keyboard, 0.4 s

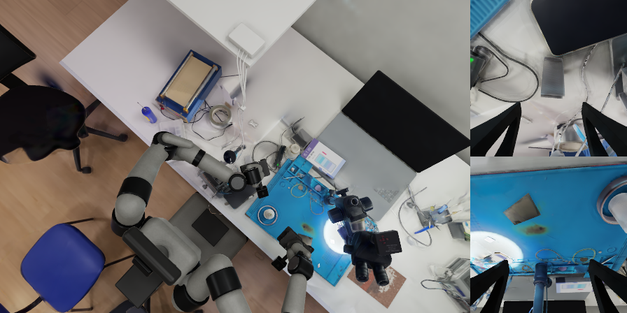R 234 1274 -54, 21 95 23, -74 0 67, 79. L 75 1322 232, -8 96 26, -95 1 -30, 62. Camera 1433, 0 98 21, 100 0 0

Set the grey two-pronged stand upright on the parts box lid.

L> a8 f51 w15 i5 e6 j2 x5
